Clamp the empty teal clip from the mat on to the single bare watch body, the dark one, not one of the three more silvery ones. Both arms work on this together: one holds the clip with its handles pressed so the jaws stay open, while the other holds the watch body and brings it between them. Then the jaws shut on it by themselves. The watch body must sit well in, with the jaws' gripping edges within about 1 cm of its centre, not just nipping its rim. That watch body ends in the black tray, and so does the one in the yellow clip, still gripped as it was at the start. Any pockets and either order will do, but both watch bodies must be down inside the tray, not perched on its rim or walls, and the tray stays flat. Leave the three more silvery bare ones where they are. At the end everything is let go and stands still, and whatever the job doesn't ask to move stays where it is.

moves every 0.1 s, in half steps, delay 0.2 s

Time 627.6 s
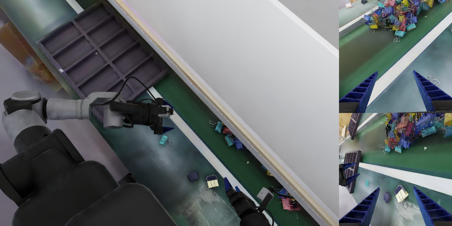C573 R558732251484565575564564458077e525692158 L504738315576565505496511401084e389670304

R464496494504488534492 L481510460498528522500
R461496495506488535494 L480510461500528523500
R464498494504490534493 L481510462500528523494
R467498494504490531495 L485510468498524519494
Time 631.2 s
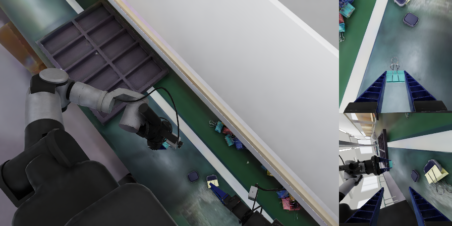C573 R539729249439535571523594474059e536688164 L500743287542587473446499416042e410667319

L532488472501508498500
L531490474500508500500
L544488461500510500500
L556484452501512498500
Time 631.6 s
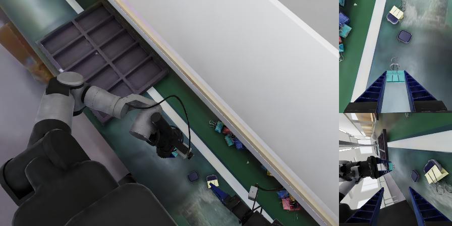C573 R539729249439535571523594474059e536688164 L509740278540587470439500421042e421672318

L531492474500508500500
L531490474500508500500
L543488462500510500500
L550484456501512498500
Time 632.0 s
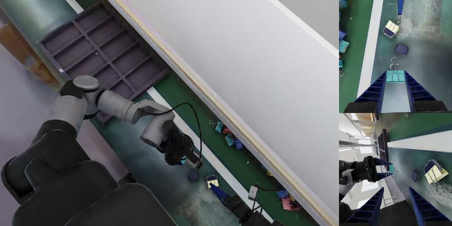C573 R539729249439535571523594474059e536688164 L517738271537587467434500425042e432675316

L531492474502508501500
L526492480500506500500
L526494480500506500500
L525492479500506500500
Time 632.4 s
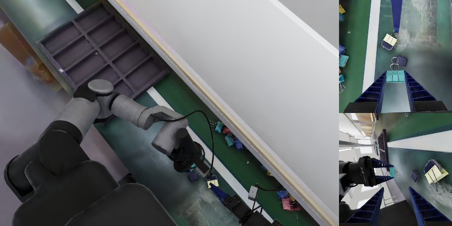C573 R539729249439535571523594474059e536688164 L525735263535587464429500430042e442676314

L519494482500506500500
L516496487
L513498490
L510498490502502501500
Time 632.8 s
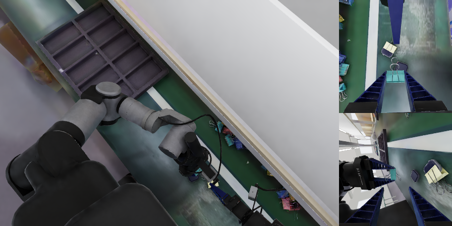C573 R539729249439535571523594474059e536688164 L529734259534586463426500432042e448677312

L510496490503504500500
L512496491
L511498493500502500500
L507498495
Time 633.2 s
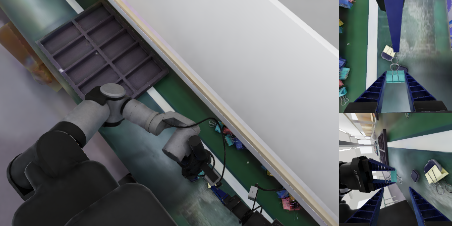C573 R539729249439535571523594474059e536688164 L531733257533587463425500434042e452677311

hold
hold
hold
hold
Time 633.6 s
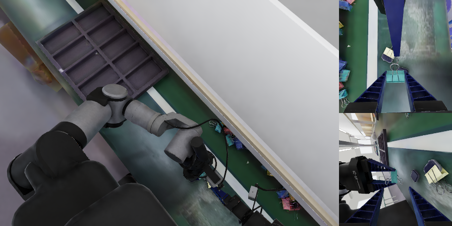C573 R539729249439535571523594474059e536688164 L532733256533587462425500434042e453676310

R494500511
R488500521
R489500524500500497500
R489502517500500497494
R490504513498500499494
R491506511e504498498
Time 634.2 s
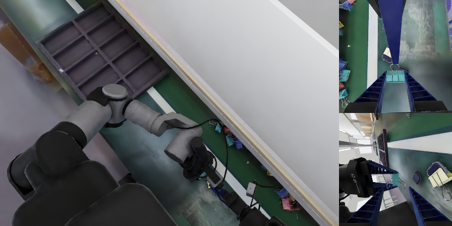C573 R537729252439536571523593473057e535688165 L533733256533587462425500434042e453676310

R491506511e505496497
R496504505500500500477
R499502502500500500477
R504498498501500498467
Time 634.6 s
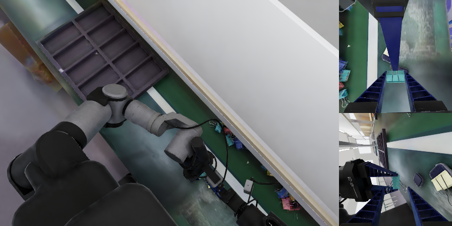C573 R535730254439536570524593472044e536688165 L533733256533587462425500434042e453676310

R505496497501500498471
R505496497500500500465
R505498497500500500473
R504500498500500500482
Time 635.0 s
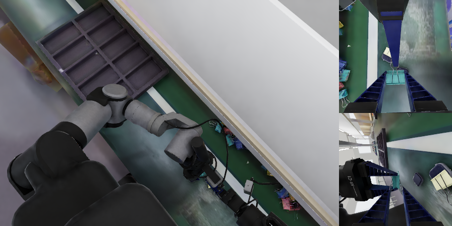C573 R535729253439536570524593473024e536688165 L533733256533587462425500434042e453676310

R504500498500502500483
R503500500500502500483
R503500500500502500483
hold
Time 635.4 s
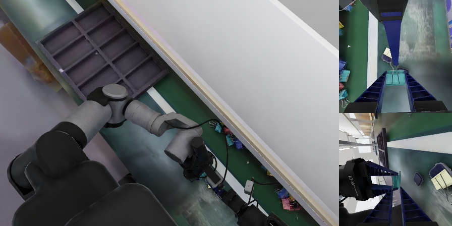C573 R535729253438536570524593473018e536688165 L533733256533587462425500434042e453676310

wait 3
L499502502500500500528
L499502502500500500528
L499500502500500500517
hold
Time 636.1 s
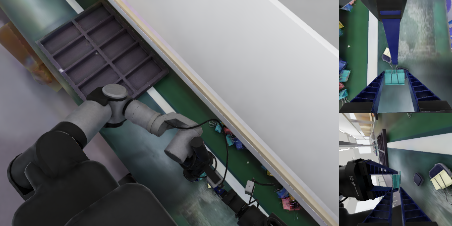C573 R536729253439536571524593473017e536688164 L533733256533587462425500434060e453676310

hold
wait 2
R510498487 L494488508
R521496476500502500490 L486476517500502500500
R535496462500506500490 L476488524504514501500
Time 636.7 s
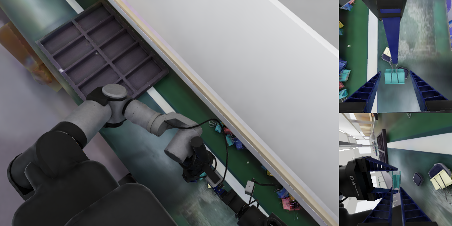C573 R536729252439536570524593473017e536687163 L532732256532587462424500435069e452676311

R541494451500508500490 L470504525506526502500
R542494449500510500490 L478520515505524504500
R536494457500508500490 L488530509505516504500
R530496465 L492530501505514504500
